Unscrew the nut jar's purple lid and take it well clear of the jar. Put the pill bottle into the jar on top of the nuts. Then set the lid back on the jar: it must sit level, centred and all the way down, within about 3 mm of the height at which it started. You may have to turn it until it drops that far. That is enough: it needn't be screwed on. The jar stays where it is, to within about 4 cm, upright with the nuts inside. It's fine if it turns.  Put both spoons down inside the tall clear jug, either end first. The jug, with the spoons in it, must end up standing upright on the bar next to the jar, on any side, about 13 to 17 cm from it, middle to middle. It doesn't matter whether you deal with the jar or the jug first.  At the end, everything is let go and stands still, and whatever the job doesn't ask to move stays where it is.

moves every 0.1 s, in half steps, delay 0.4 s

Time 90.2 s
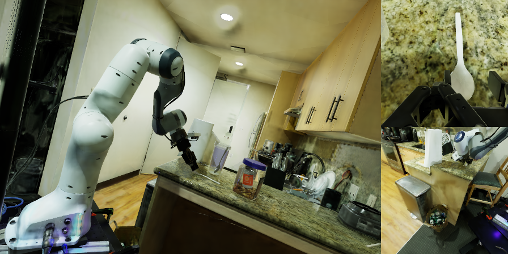C505 R531581519568569475468497405052e457470439

R502522515508500502500
R502518515508502502500
R502518515506502500500
R502518515506502500500
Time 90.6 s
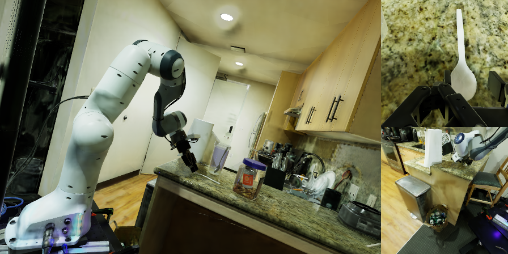C505 R531583519567570476468497405052e458471440

R503516513
R501512511
R501504511
R502500509
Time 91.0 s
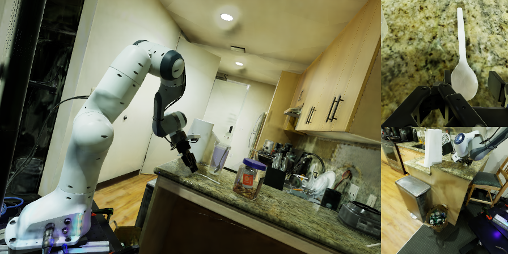C505 R531584519567570476468499405052e458471440

R501498504
hold
hold
hold
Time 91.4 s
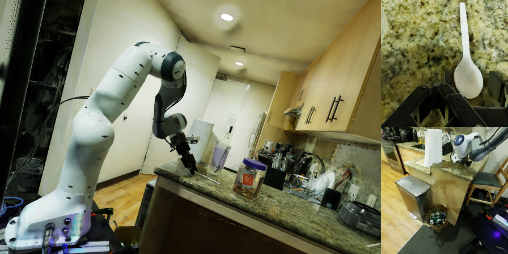C505 R531586521567570477468500405052e459472441

R501498498500500500460
R501498498500500500460
R501498498500500500460
R499500498499500502461
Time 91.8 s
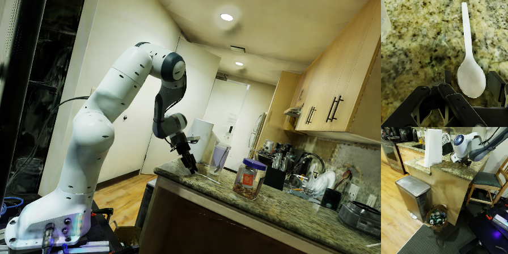C505 R532586521567571477468500405052e459472441

R499502498499500502466
R499502498499500502466
R499502498499500502466
hold
